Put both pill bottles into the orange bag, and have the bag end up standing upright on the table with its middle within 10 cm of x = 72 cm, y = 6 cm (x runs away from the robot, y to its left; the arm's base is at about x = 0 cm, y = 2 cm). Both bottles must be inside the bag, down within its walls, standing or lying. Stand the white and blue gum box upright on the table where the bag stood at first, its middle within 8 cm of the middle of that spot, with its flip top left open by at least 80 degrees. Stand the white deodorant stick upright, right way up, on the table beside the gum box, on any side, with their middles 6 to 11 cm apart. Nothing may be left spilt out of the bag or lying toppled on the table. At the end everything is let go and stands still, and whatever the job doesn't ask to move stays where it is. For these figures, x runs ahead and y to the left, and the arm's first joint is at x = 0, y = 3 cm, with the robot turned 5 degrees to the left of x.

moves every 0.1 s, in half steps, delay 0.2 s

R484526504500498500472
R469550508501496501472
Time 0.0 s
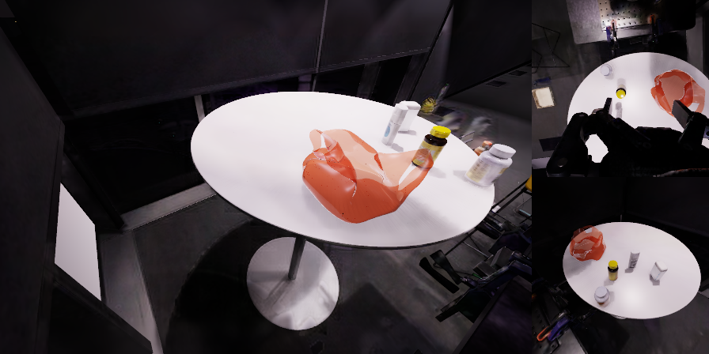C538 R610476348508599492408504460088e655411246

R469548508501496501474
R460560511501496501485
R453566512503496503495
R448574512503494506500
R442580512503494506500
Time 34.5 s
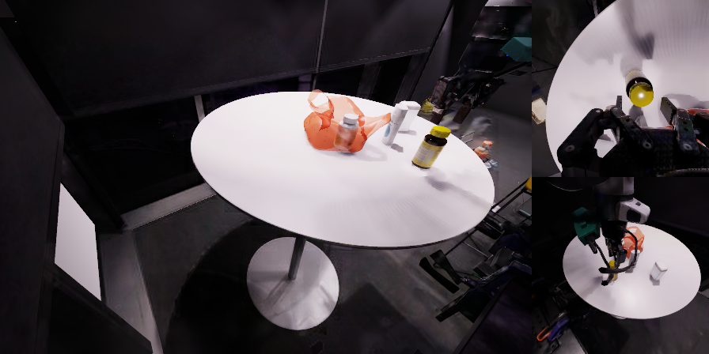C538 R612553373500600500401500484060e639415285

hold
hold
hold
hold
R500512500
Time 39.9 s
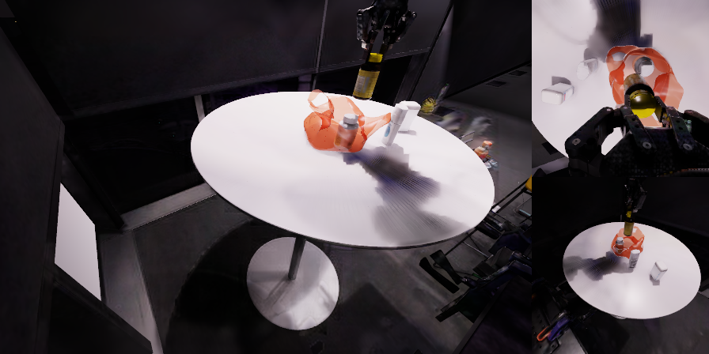C538 R568526404499600498401499483039e624428303

R474546542
R489562528
R496574521
R497580520507502501490
R497582517507502501490
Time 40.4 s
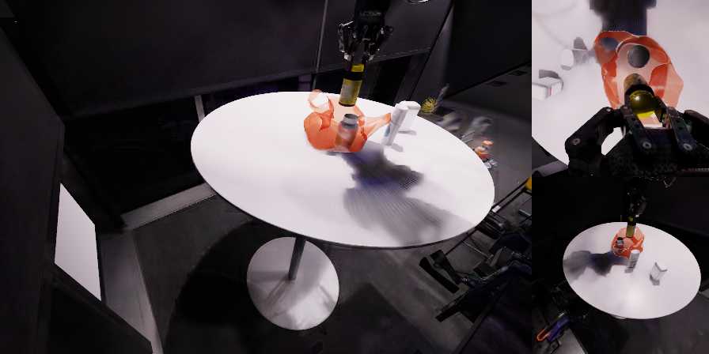C538 R563534410500600497401500483039e619436311

R500576511507502501490
R500556508507502501490
R499544507507502501490
R499534507507502501490
R499530507507502501490
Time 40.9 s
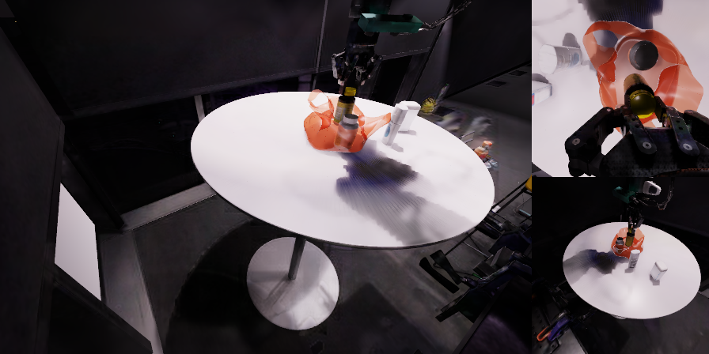C538 R562550411501600496401500483039e617441315

R500528508507502501490
R500522508508502503490
R500518508508502503490
R501516507507502501490
R501514507507502501490
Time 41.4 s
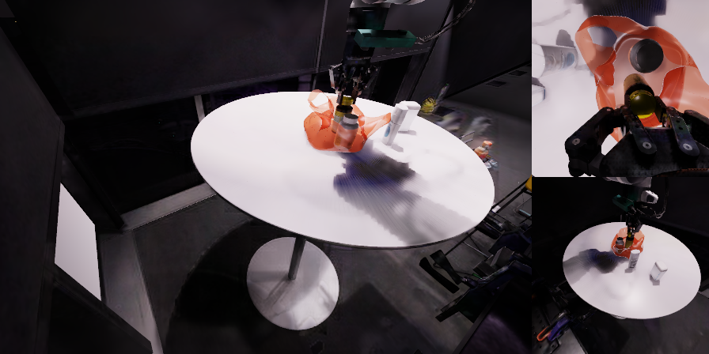C538 R562556411501600497401500483039e616444316

R501514507507502501490
R500512508507502501490
R499506507507502501490
R499502507507502501490
R500498508507502501521
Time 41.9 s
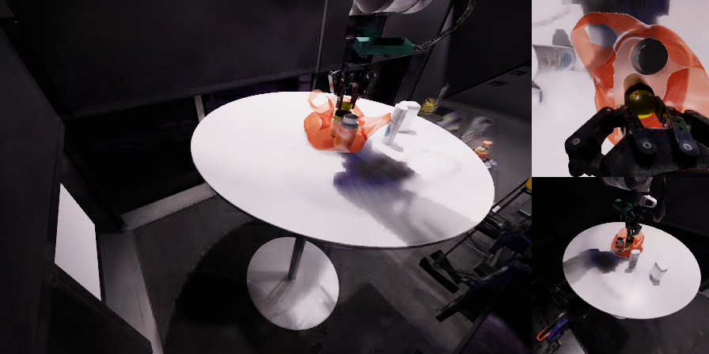C538 R563559410501600497401500483039e616445317

R500498508507502501521
R500498508507502501521
R501500504504502501515
R503500500503502500505
R504498499
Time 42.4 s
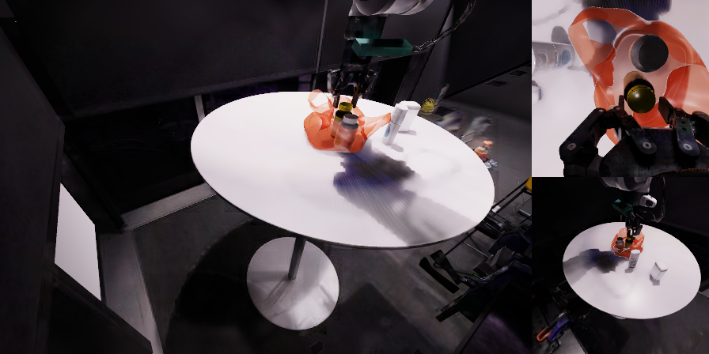C538 R562560412500600499401500483057e615445317

R503496497
R503494497
R503492497
R503494497
R503496497
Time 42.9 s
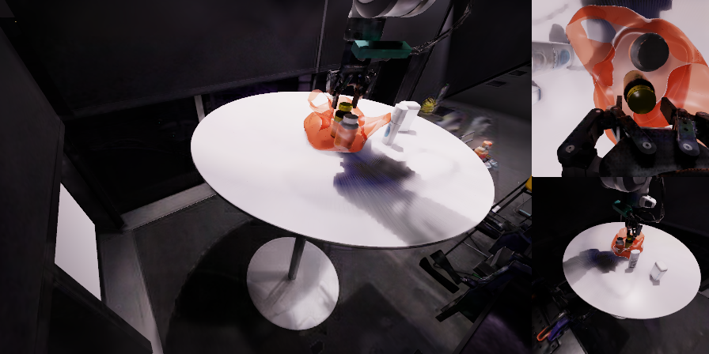C538 R562560412501600500401500484060e616445317

hold
hold
hold
hold
hold
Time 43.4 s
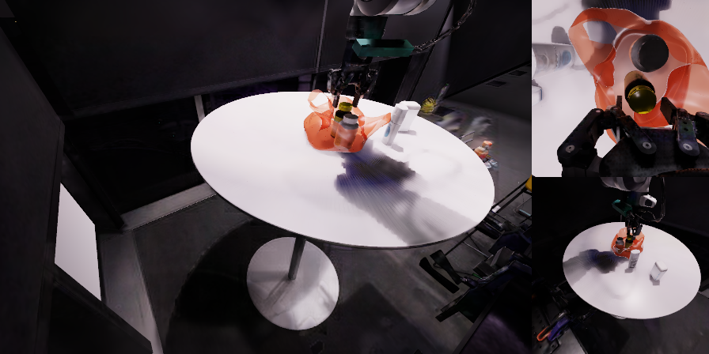C538 R562559411500600500401500484060e616444317

R508478503
R516456504
R542444512
R566442513497502500500
R558460507
R568478509
R575492510497498500500
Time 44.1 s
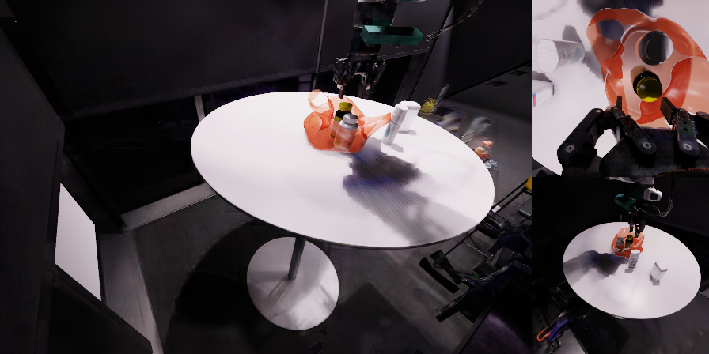C538 R567552414500600501401500487060e619441316

R585500512
R593502517497498500500
R596504523
R595504525499498501500
R562504517
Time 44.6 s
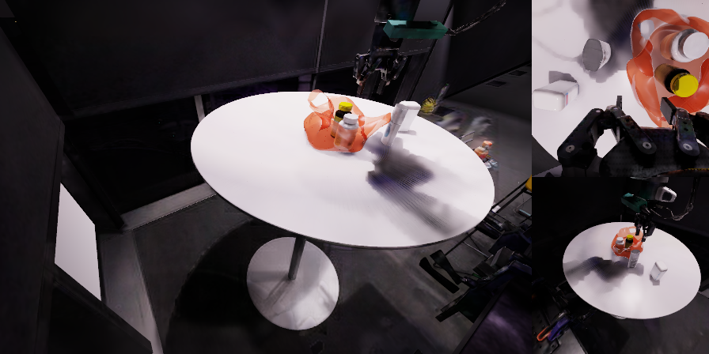C538 R583551417501600500401501489060e625438316

R559504517500498503528
R562506520501500504528
R575508524501500504526
R558506519501500504516
R561508522501502504507
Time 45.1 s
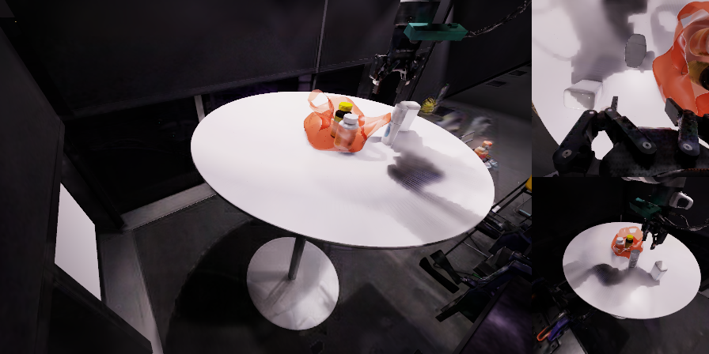C538 R598552421502600499400502491076e629437317

R561512522501506504500
R565514523501508504500
R548512520500506506500
R541514521501504507500
R532516521501504507500
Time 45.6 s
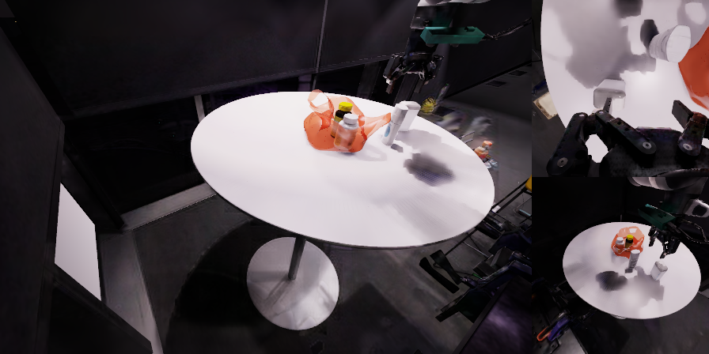C538 R612553424503600499400503497088e633437318

R528518523501502507500
R525518523500502506500
R520518523
R514518523
R510516524501500507500
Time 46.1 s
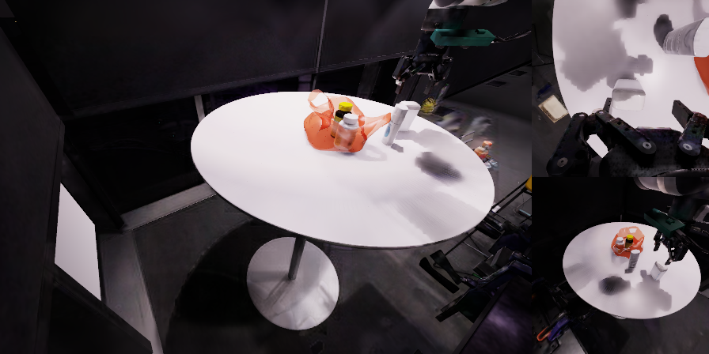C538 R620554425502600499400502501088e636437319

R511516526503500506500
R511514526
R511514526
R507514524
R503512523500498506500
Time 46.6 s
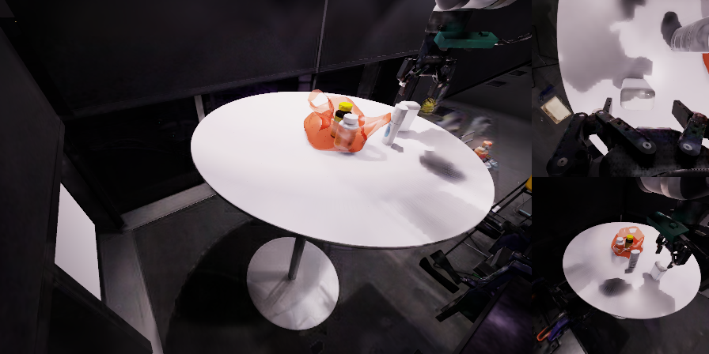C538 R623555426502600499400502503088e637438320

R497512523500498506500
R494510523500498506500
R493510521500496506500
R493510521500496506500
R494510520
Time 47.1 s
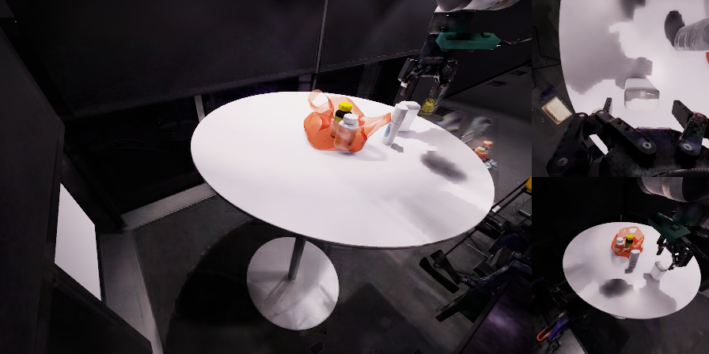C538 R625556426502600499400502504088e637438320

R496508516
R496504510
R496500501
R497496497
R500496494
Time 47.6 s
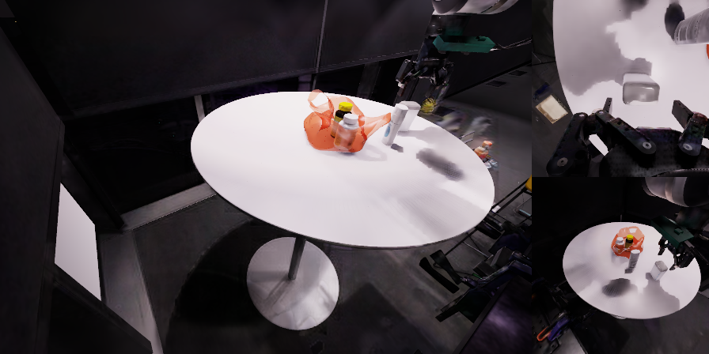C538 R624557430500600500400500502088e637441322

R503496494
R504496493
R503498494
R501498496
R500496494
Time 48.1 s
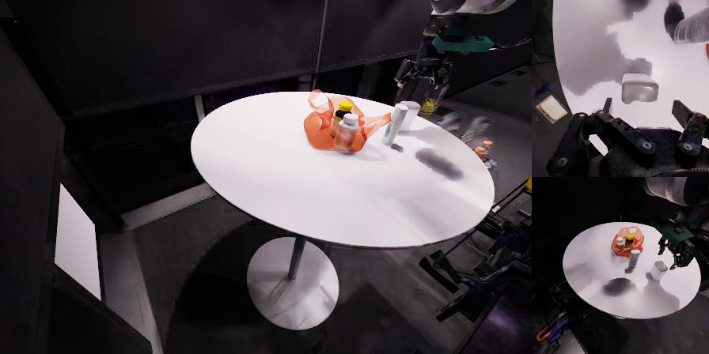C538 R624557430500600500400500502088e636441322

R500496497
R500496497
R500496497
R500496497
R500496497
R500498497
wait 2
R500502497
R500502497
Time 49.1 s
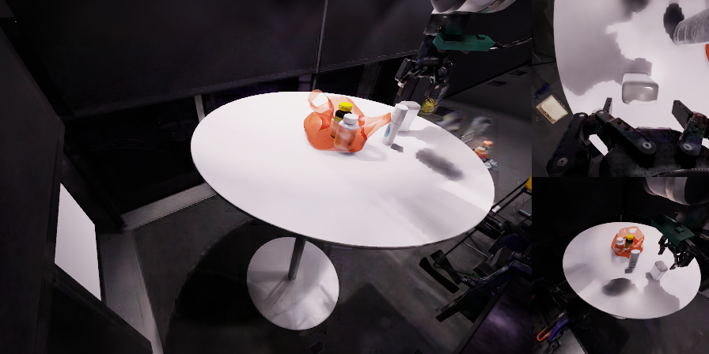C538 R624557429500600499400500502088e636441322

R500510494
R500518494500502500500
R499522496
R497524500
R496526504
R496528507504504501500
R496532510506504500500
R494528511506504500500
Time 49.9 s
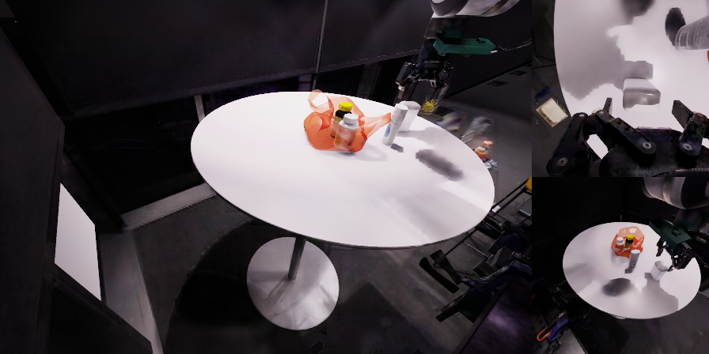C538 R624559427500600497400500502088e636441322

R494524514506504500500
R493518516506504500500
R493514516
R493514516
R493514516
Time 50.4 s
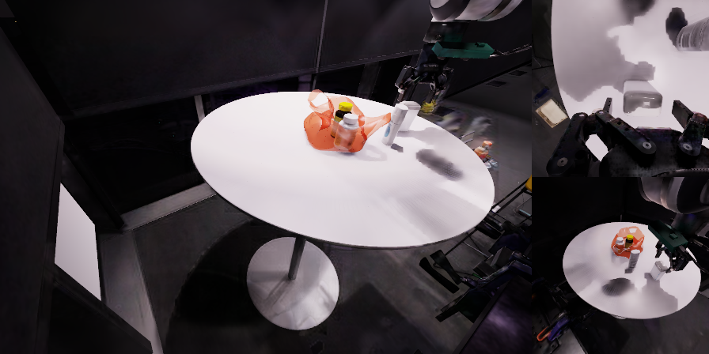C538 R624561427500600498400500503088e636441322

R494514511503502500460
R494510508503502500460
R496506507501502499460
R499500504500502500460
R500498503500500500460
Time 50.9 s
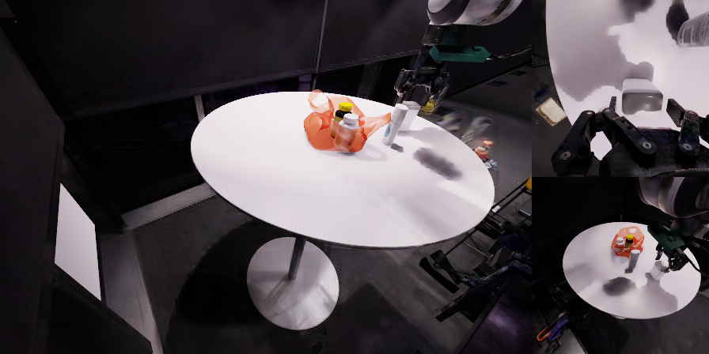C538 R624563428500600500400500504071e636442323

R501496504500500500460
R501496504500500500460
R501496504500500500460
R501498504
hold
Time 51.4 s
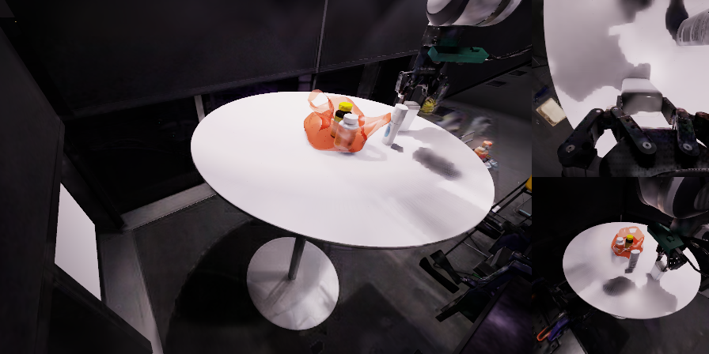C538 R623563428500600500400500504060e636442323

hold
hold
hold
hold
R503498497
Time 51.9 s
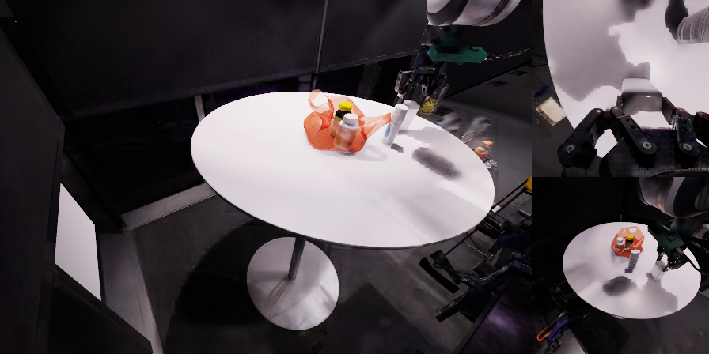C538 R623563429500600500400500504060e636443323

R503498497
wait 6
R499488482499496504490
R500478466499494510490
R502476436499492516490
R503474407497490520490
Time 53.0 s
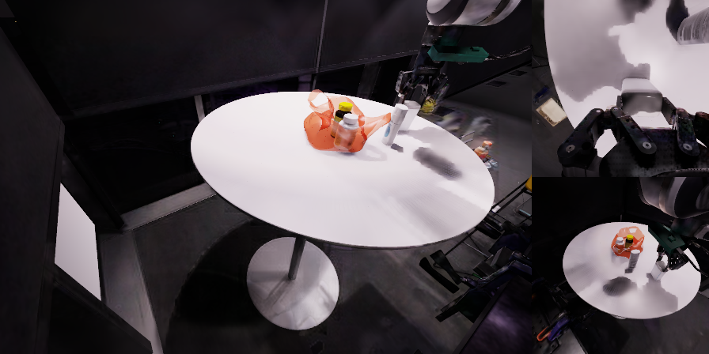C538 R624563429499600500400499504060e636442323

R505476394498490518490
R505480385501490518490
R501484381503490520490
R499488377503490520490
R502488402506492514490
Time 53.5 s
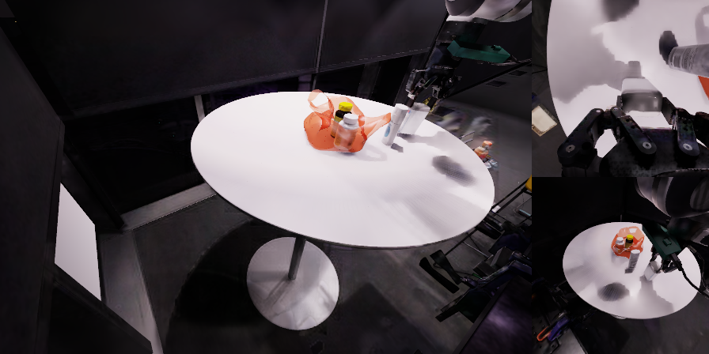C538 R624561416490599496401490502060e640435317

R495488404506490514490
R485490402506490517490
R477490394504490521490
R483492415506492517490
R476490419506490517490
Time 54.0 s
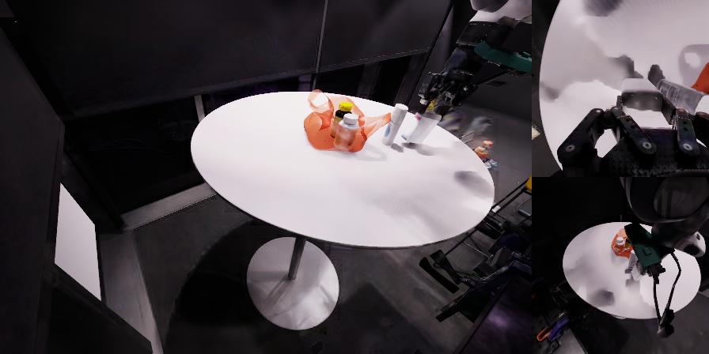C538 R622560400479598493402479498060e644427309

R466490421506490517490
R454492413504490521490
R468494431507492516490
R464494435507492516490
R455494438507492516490
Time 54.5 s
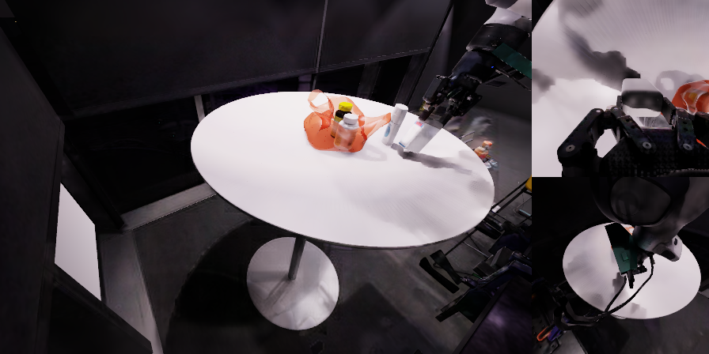C538 R614560387467594490406466494060e645423303

R444494435506492517490
R459496447506494511490
R458498446506494514490
R454498445506492514490
R445500439506492517490
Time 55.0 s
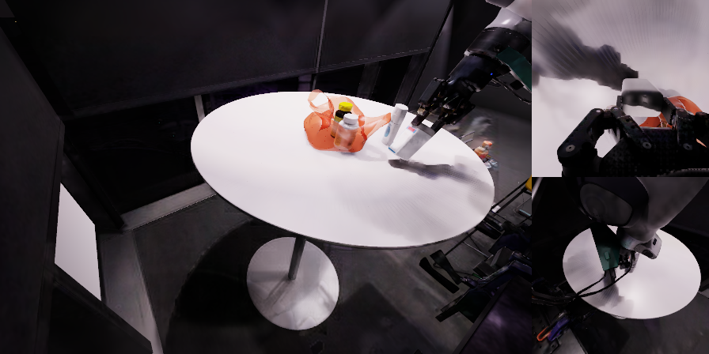C538 R602560377457589487411455490060e644421300

R461498449504494513490
R459500447506494514490
R456500445504492516490
R447502437504492518490
R462502447503494514490
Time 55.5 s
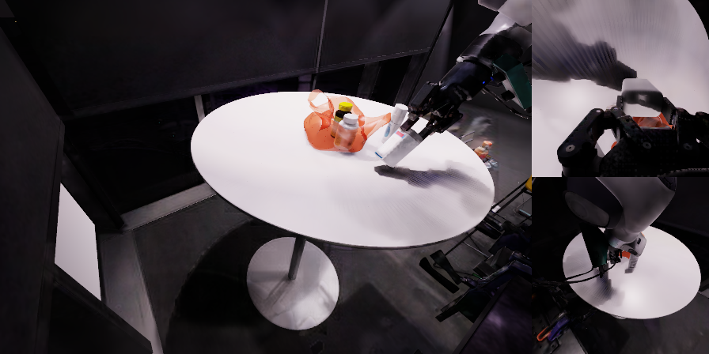C538 R590561369448584484417446487060e643421299

R461504443503492517490
R456506442501490521490
R452508438501490524490
R466510452500492517490
R473514456501494516490
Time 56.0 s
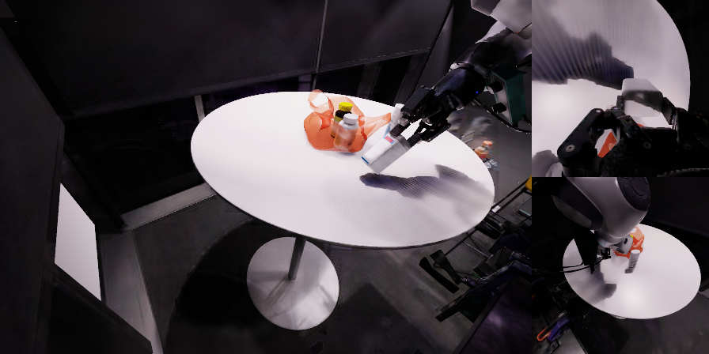C538 R578560360438576481426435483060e641421299

R476514462501494513490
R479514462501496513490
R483512466500496511490
R490512470501496510490
R494512475501498507490
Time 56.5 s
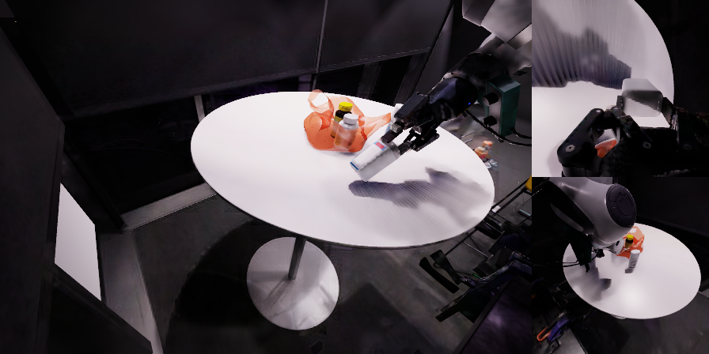C538 R570561353432569477433428481060e641422301

R497510477503498506490
R497510477503498506490
R497510477503498506490
R497510477503498506490
R502512479
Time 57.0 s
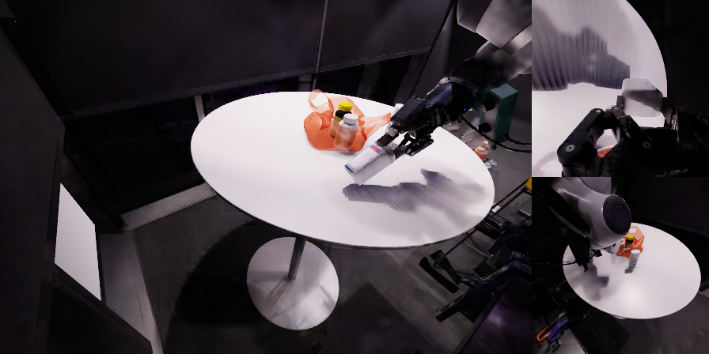C538 R567562350429566475437425481060e640423303

R506510483
R510510484
R513508487
R513508487
R513508487
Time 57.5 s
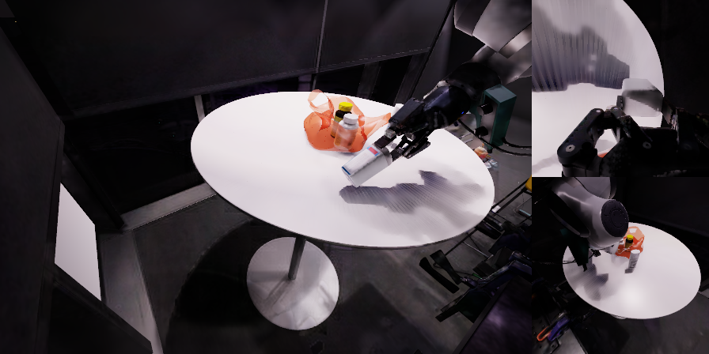C538 R565562349428564475439423480060e640423304

R513508487
R513508490
R510506493
R506502497
hold
hold
